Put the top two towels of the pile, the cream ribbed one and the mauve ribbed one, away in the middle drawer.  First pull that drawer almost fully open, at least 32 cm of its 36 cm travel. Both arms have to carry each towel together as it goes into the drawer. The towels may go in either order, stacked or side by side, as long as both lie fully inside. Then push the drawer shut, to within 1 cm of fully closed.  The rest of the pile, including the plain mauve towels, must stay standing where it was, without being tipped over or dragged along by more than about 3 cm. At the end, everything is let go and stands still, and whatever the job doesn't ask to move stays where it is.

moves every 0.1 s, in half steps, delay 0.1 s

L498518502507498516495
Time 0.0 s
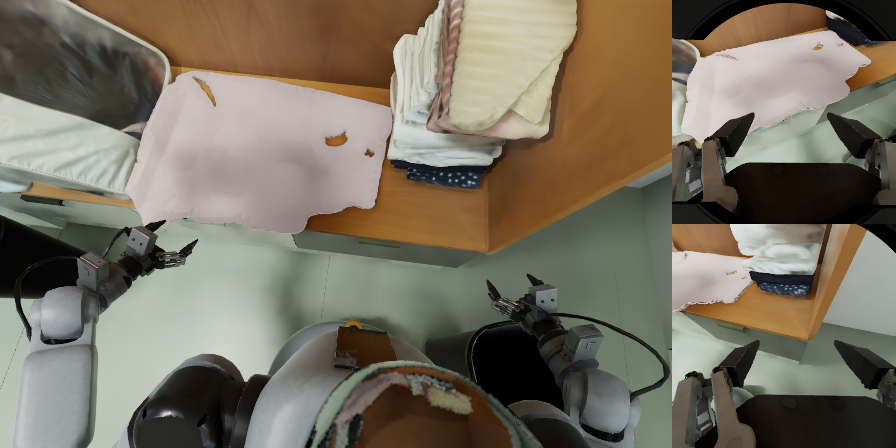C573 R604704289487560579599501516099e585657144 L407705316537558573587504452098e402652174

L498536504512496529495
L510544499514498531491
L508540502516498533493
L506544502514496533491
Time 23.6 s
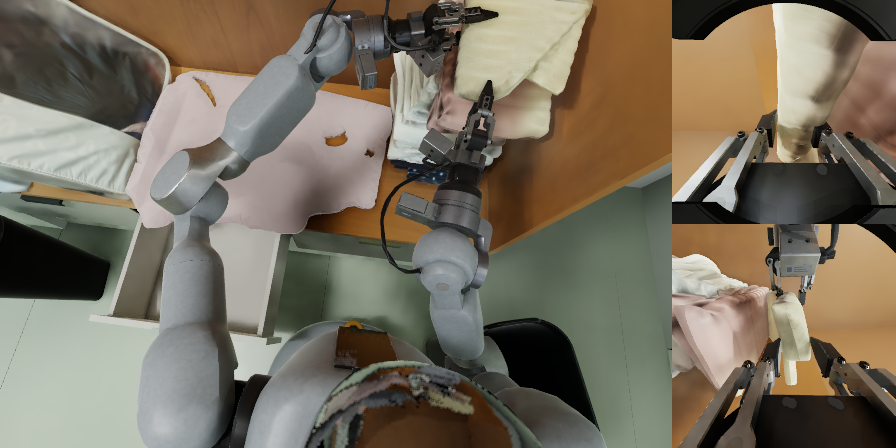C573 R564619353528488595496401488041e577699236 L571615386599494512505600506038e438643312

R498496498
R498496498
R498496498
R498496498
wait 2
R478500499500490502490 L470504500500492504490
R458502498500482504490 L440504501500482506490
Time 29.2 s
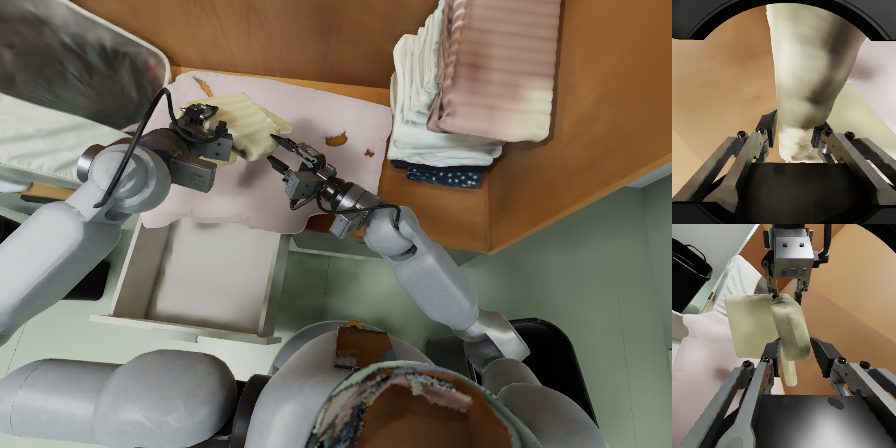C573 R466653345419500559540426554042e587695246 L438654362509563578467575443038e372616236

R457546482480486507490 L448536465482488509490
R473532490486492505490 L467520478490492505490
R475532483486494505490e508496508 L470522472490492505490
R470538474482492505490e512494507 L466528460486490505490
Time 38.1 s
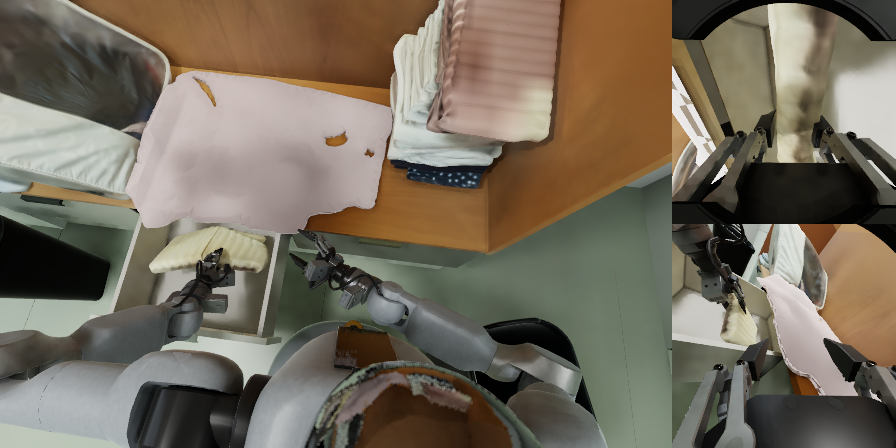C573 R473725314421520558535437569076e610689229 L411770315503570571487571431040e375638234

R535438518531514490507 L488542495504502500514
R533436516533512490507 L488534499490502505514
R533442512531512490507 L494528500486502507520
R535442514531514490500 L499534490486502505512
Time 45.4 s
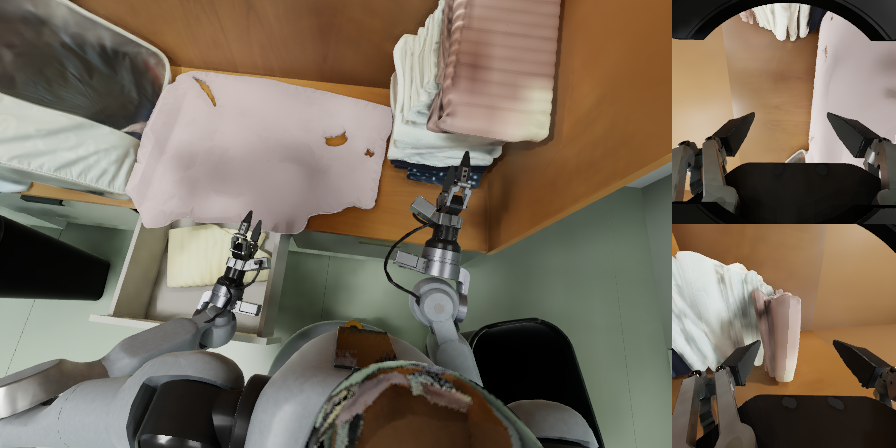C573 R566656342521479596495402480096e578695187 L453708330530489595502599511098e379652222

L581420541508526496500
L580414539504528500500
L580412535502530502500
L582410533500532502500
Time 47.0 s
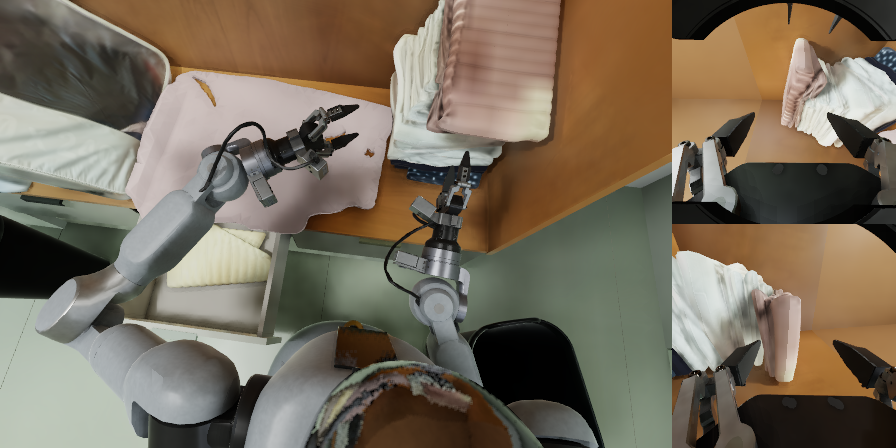C573 R566656342521479596495402480096e578695187 L518644357593494537506600503098e391662261

L569420542500528504500
L540454530500516502500
L507488520
L498510506
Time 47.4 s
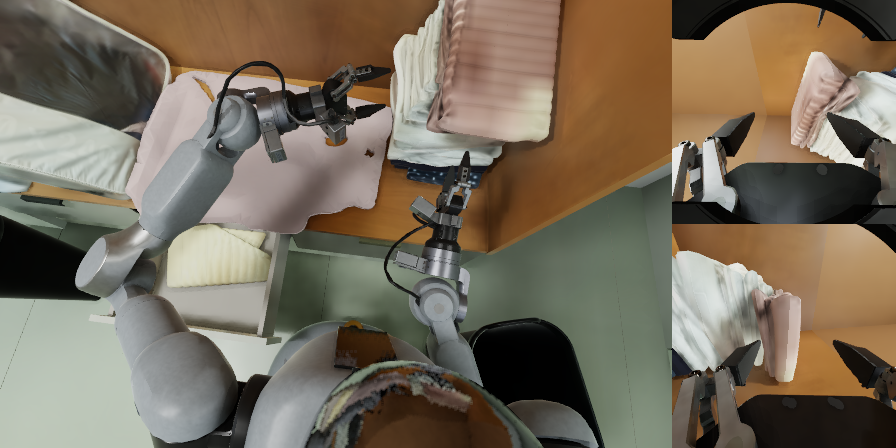C573 R566656342521479596495402480096e578695187 L528632363597495523505600502098e401662279

hold
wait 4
R502494530494504502500
R503488558490506503500
R501478554496504502500
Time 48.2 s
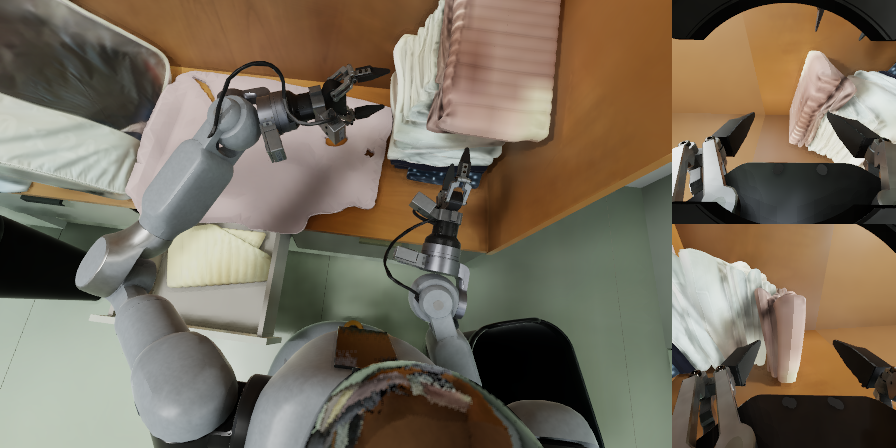C573 R566656346523483596496401484096e577697191 L528633364597496523504600501098e401662279

R501486554494504502500
R504490562490506503500e499516590 Le488482501
R503482556494506500500e507512588 Le486480503
R499484544496502498500 L496500502
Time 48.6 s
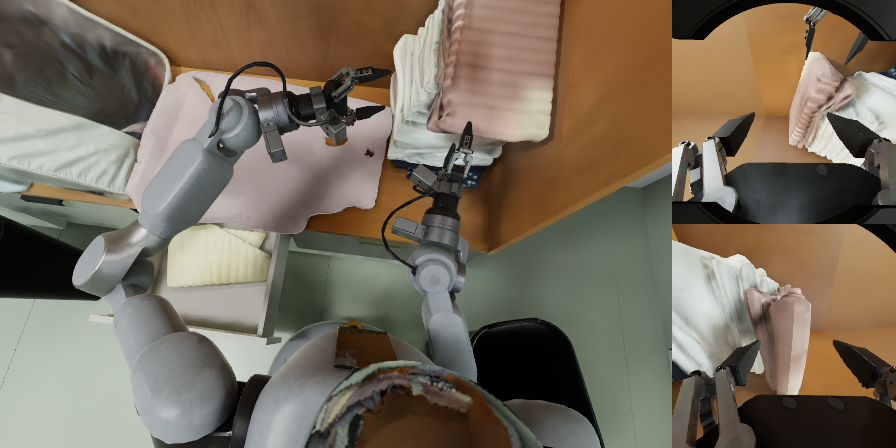C573 R568653357527489596497401489096e574701207 L529633363597496522504600501098e400660279

R498494532496502500500
R499494522
R499498512498500500460e511500521
R500500504498500500460e515498511 Le492486500
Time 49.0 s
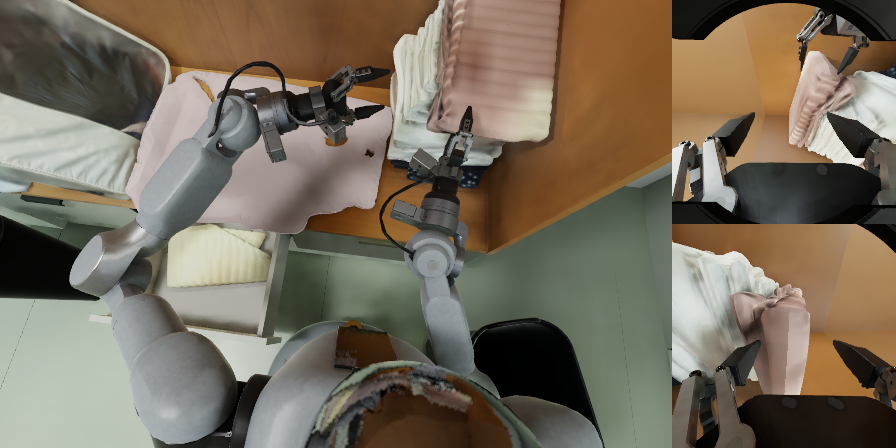C573 R568652363528491596497400492092e573702215 L528633363597496523504600501098e400660279

R498496500500500500460 Le492488500
R498492500502500500460
R500490500504500498460
R502490500502500498460
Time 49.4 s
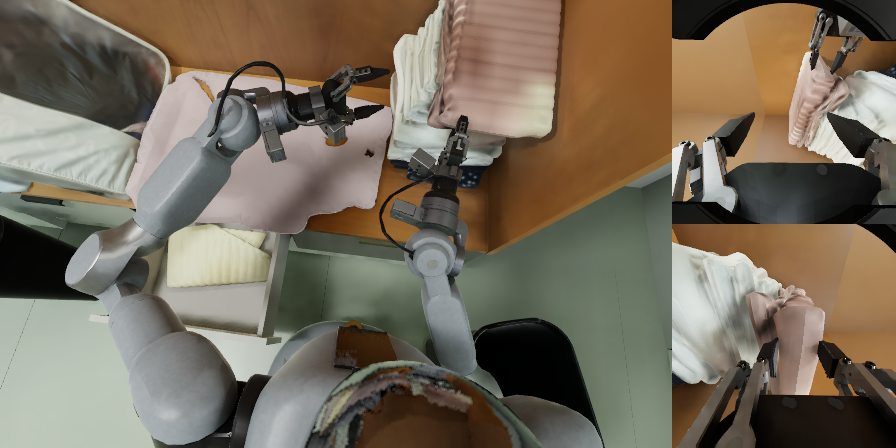C573 R567653363528493596498400493048e575701216 L528633364597496523504600501098e399658279

R502492500502502500460
R502492500502502500460
R500478498 L521494519
R500462496 L542488540504500500500
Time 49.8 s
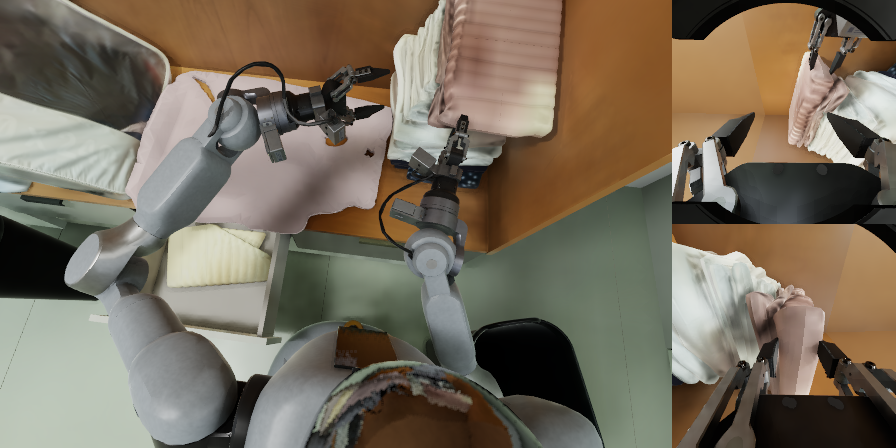C573 R567652363528493596497400493048e575701217 L529632364597496523504600501098e400658280

R500440494 L553488549
R498430494e512498541 L547494553504498502500
R496432492e517496545 L543494550
R496440492 L536496542
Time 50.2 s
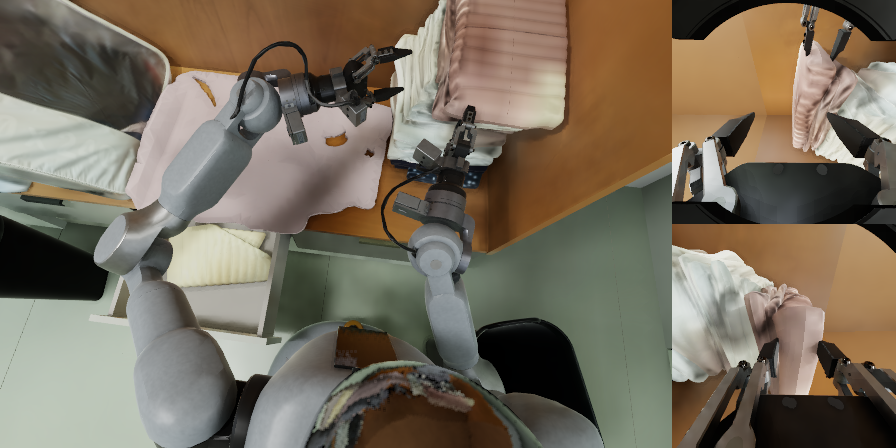C573 R568642363529493596497400493046e575701223 L539629373597494522505600504098e410659289

R496456494502498500460 L530498536502498502500
R496476498500498500460 L515502521
R498484498500500500460e515496517 L513502515e505482514
R500488498e517496517 L515500517e505478516
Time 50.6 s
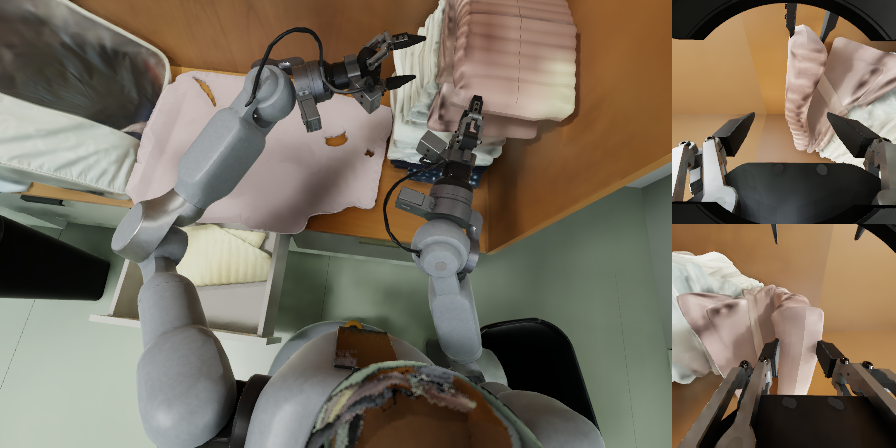C573 R567635362528492596498400492045e577701229 L544628378597494523505600505098e416659294

R498486498 L515498519502498500500
R498488498 L513498515
R498490500 L511502511
R498492500 L509500512e503482512
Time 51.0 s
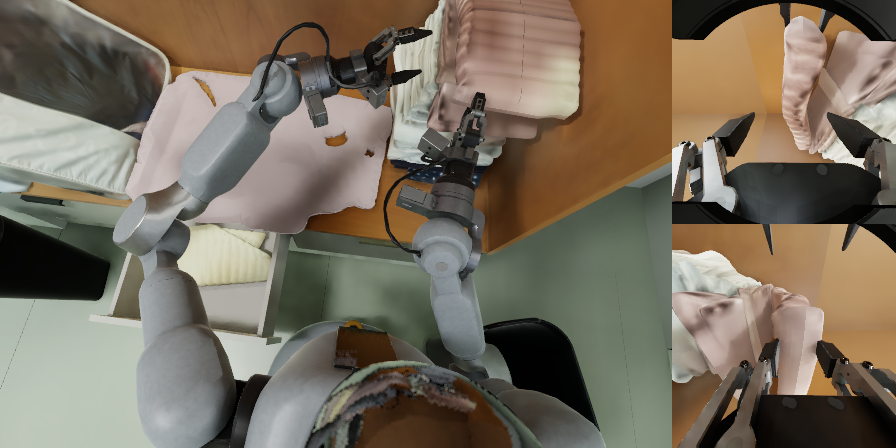C573 R567632361528492596498400492045e578700231 L547627381597494524505600505098e417656297

R498492498 L509500512e501478512
R498492498 L509502510
R498492498 L507500512
R498496500e510498505 L506500506
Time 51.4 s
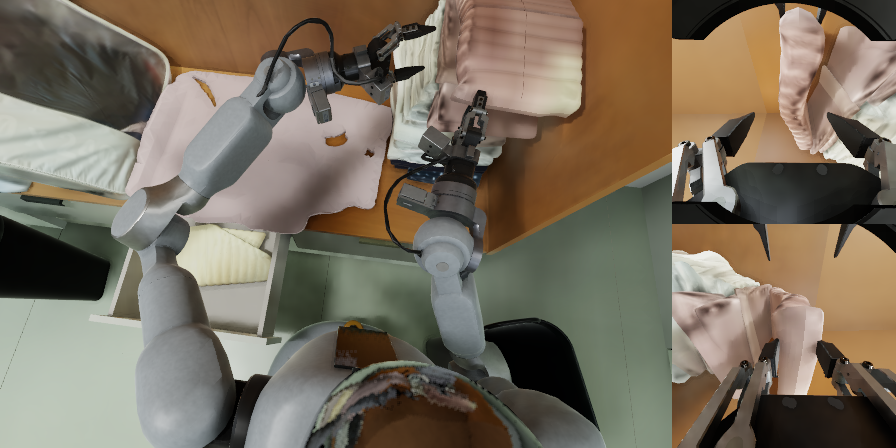C573 R567631361528492596498400492045e578700232 L549627383597494524505600506098e418654299

Re510498503
hold
R496502500
R496502500
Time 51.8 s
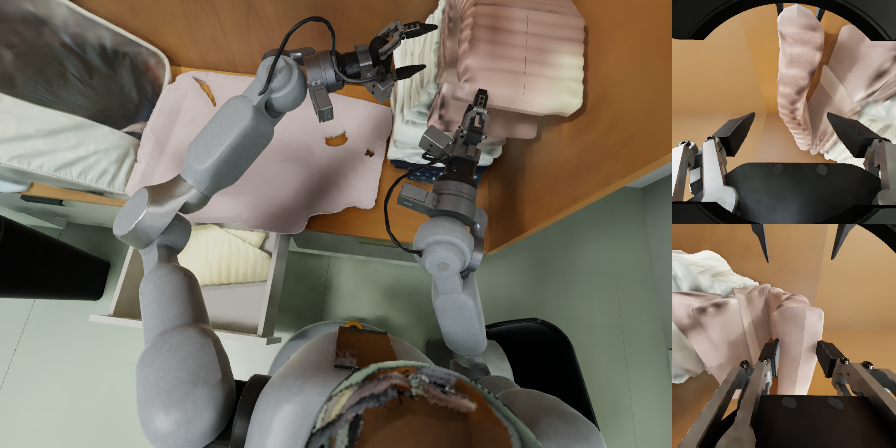C573 R567630361528492595497400492045e579700233 L549627383597494524505600506098e419654299

hold
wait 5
L528502506502504500500
L559502515502508500500
L567502516500508502500
